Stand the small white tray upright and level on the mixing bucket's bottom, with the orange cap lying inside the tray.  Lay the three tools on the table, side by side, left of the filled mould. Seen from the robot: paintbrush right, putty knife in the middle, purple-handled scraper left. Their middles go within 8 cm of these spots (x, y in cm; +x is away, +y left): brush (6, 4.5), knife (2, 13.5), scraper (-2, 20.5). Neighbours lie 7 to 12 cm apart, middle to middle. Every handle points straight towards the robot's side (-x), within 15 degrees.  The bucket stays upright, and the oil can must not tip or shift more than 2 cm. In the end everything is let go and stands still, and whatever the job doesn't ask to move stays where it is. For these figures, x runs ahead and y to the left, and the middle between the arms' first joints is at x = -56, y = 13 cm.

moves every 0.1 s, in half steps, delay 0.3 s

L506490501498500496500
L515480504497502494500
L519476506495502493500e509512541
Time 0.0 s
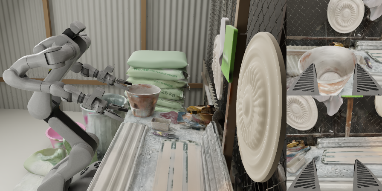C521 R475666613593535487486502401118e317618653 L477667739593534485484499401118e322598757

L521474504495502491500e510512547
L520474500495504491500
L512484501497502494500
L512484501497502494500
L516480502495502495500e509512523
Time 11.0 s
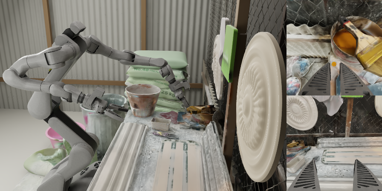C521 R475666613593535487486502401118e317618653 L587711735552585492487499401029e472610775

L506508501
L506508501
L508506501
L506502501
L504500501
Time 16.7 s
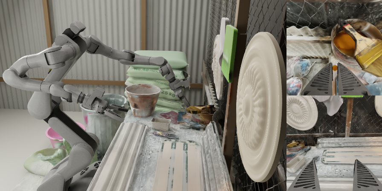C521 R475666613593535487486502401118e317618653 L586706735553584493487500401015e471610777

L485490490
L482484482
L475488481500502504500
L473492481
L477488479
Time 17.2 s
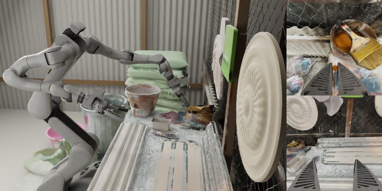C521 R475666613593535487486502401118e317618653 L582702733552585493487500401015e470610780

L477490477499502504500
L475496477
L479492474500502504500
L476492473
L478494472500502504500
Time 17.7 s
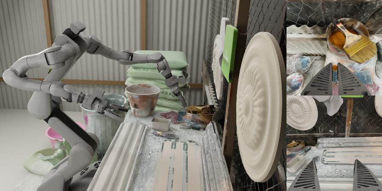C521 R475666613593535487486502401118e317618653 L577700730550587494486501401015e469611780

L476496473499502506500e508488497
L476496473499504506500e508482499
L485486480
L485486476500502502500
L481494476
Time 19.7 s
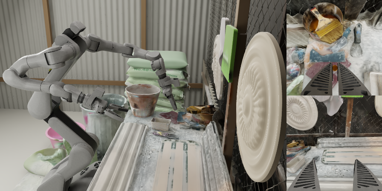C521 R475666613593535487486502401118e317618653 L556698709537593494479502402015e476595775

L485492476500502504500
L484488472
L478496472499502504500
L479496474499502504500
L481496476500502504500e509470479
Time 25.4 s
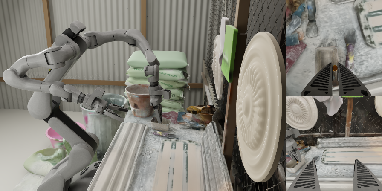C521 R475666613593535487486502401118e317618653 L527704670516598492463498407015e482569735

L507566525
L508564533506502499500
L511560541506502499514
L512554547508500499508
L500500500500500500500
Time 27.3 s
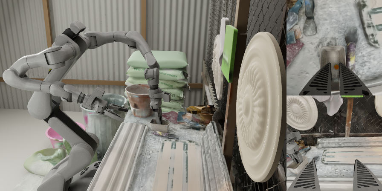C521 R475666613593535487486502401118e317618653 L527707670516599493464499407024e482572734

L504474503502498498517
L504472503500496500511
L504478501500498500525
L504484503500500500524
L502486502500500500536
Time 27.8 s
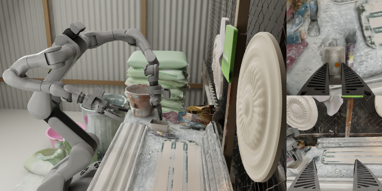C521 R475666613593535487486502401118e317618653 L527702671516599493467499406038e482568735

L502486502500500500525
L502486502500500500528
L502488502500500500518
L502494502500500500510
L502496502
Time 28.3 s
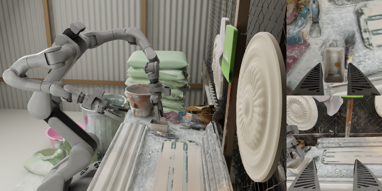C521 R475666613593535487486502401118e317618653 L527699671516599493467499406084e481566736

hold
hold
hold
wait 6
L500510500
L500518502500502500500
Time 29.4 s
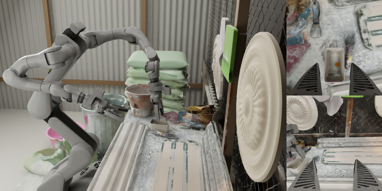C521 R475666613593535487486502401118e317618653 L527698671516599493467499406096e481566736

L498526500
L498526502502504498500
L500518502
L498516500
L498518500
L500520502
L502518502
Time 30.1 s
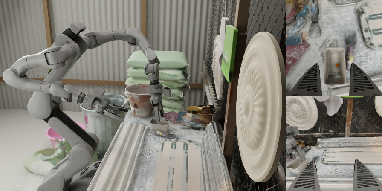C521 R475666613593535487486502401118e317618653 L527701671516598493466499406096e482568736

L500518502
L500516500
L500516500
L502514500
L502514502
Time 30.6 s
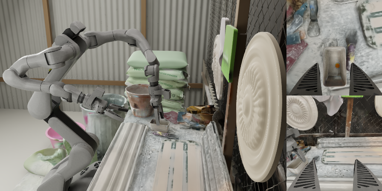C521 R475666613593535487486502401118e317618653 L527704671516598493466499406096e482570735

L502514502
L500516502
L500516502
L502516502
L502516500
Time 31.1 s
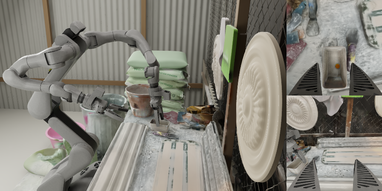C521 R475666613593535487486502401118e317618653 L527707671516598493466499406096e482571735

L500514500
L500510500
L502506502
L502506502
L502506502
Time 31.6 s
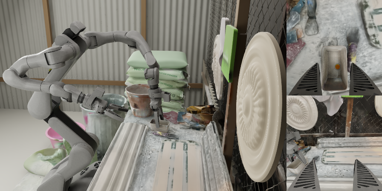C521 R475666613593535487486502401118e317618653 L527709671516599493466499406096e482572734

L502506502
hold
hold
hold
hold
L500500500500502500460
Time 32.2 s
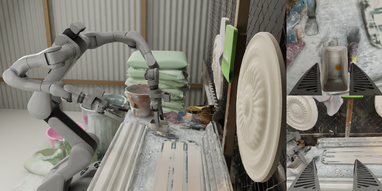C521 R475666613593535487486502401118e317618653 L527710671516598493465499406096e482573734

L500500500500502500460
L498500500500500502460
L498500500500500502460
L496500500500500500460
L496488499
L496476499
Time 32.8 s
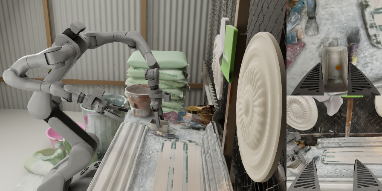C521 R475666613593535487486502401118e317618653 L528710671516598493465500406081e482572734

L502466500
L502464500
L502464502
L500466504
L499466506500502500490
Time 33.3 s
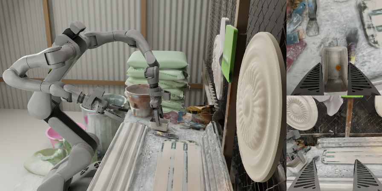C521 R475666613593535487486502401118e317618653 L527705671516598493465500406081e482570735

L499466508500504500490
L499464508
L499464508500504500490
L499466508
L499466508500504500490
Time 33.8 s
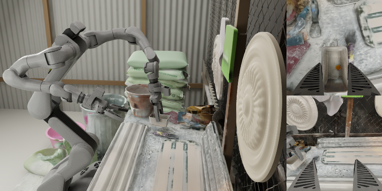C521 R475666613593535487486502401118e317618653 L526698673516598493463500407081e481565738

L499468506
L497468508500504500490
L497468510
L497466510498504500490
L497466510498506500490
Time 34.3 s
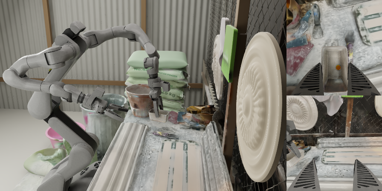C521 R475666613593535487486502401118e317618653 L526691675516599493460500408081e480560741

L497466510
L499466512500506498490e489470505
L499466512e487468506
L499466510500506500490
L497468508
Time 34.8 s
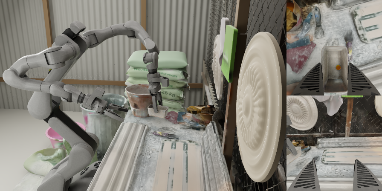C521 R475666613593535487486502401118e317618653 L524684678515599492456499410081e478555745

L497470510500504500490
L497468510500504500490
L497466510500506500490
L497466510
L495468511498506500490
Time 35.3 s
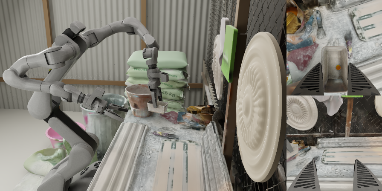C521 R475666613593535487486502401118e317618653 L524678681514599492452500412081e476550747

L495468511e485472508
L499468510500506498490e484470504
L499466512502506498490
L496470513500506498490
L498470516
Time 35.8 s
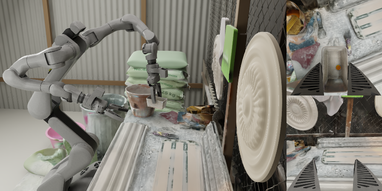C521 R475666613593535487486502401118e317618653 L522671684514599491449499414081e473545751

L498470516500504498490
L498470516500506500490
L498470516500506500490
L500468516500506498490
L501476512
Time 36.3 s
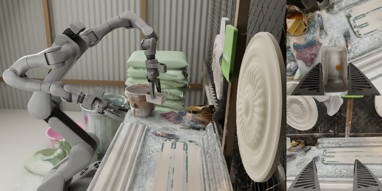C521 R475666613593535487486502401118e317618653 L520665687513599490445499417081e470541754

L498480514
L496478519500504498490e483482512
L497478523e482480514
L497476523500506498490
L497478523
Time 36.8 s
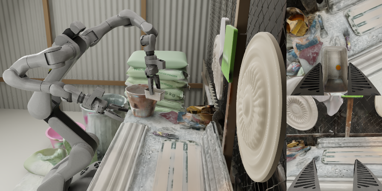C521 R475666613593535487486502401118e317618653 L519660691513599489442499418081e468539758

L495482523
L495484525500504498490
L494486529
L493484527500504500490
L495486525
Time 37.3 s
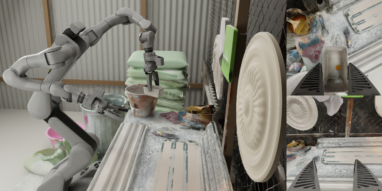C521 R475666613593535487486502401118e317618653 L517656697513599489440499420081e465536763

L495490527
L494492529500504498490
L492494531e480490521
L491492527e480488519
L497488523
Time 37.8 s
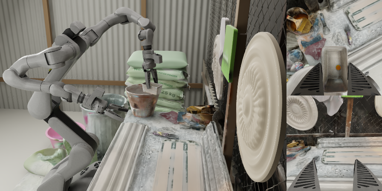C521 R475666613593535487486502401118e317618653 L515654703513599489438499422081e462535769

L495494525500502498490
L494498529
L492498529
L492498529
L493498527500502500490
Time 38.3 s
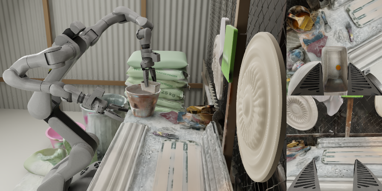C521 R475666613593535487486502401118e317618653 L512653709513598488436499423081e458535775

L494500529
L492500529
L492500529500502498490e480496521
L492498529e478496519
L495494523
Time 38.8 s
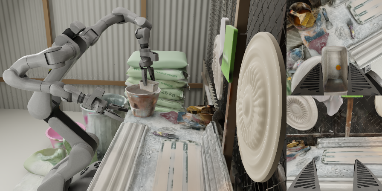C521 R475666613593535487486502401118e317618653 L510654716512599488436498423081e455536781

L495496525
L494498529500502500490
L492498529
L492500529
L493500527
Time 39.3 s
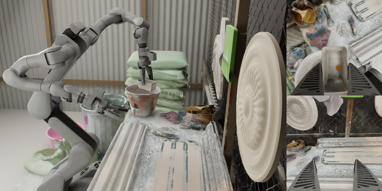C521 R475666613593535487486502401118e317618653 L507654723512599488435499424081e451537786

L493500525500502498490e479496513
L493500525e479492511
L498492520
L498494518
L496498519
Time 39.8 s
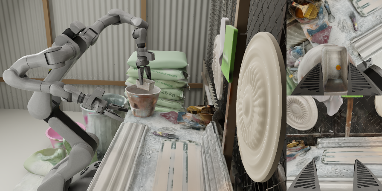C521 R475666613593535487486502401118e317618653 L504655729512599488434498425081e447539791

L496498519502502500490
L496498517e488492503
L498498514e486490502
L503494512
L503496510
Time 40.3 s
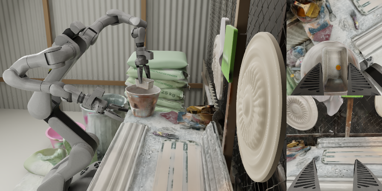C521 R475666613593535487486502401118e317618653 L502656734511599488434498425081e444539794

L497498510
L497498510e484488500
L499498512e484484498
L505492509
L503494510
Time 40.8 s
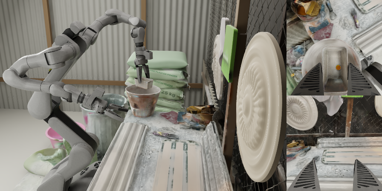C521 R475666613593535487486502401118e317618653 L502656736511599488434498425081e442539795

L499498510500502498490
L499500510e486486498
L499500510e485478492
L507490509
L505492507
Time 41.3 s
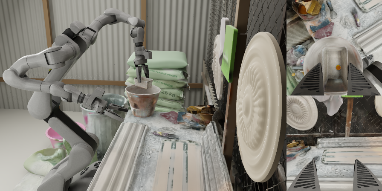C521 R475666613593535487486502401118e317618653 L500656739511599488433498426081e439537796

L501496506
L500498504
L502498504
L502500504
hold
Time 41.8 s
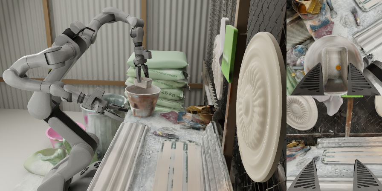C521 R475666613593535487486502401118e317618653 L501655740512598488433499426081e437536795

Le497492494
Le497492494
L506496497
hold
hold
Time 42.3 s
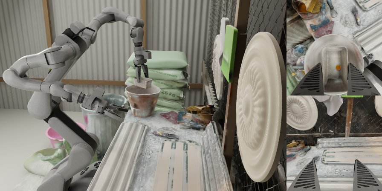C521 R475666613593535487486502401118e317618653 L501656740512599488433499426081e437535795

hold
hold
hold
hold
hold
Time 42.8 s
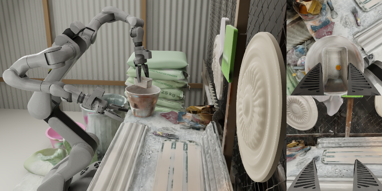C521 R475666613593535487486502401118e317618653 L501655740512598488433499426081e437535795

L500512502
L502524502
L500532502
L500530502
L498530502
L498532502
L498532500
L498532500
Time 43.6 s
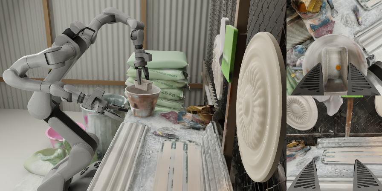C521 R475666613593535487486502401118e317618653 L502661740513598488433499426081e439537795

L498526500
L496526500
L498530502
L496532502
L496532500
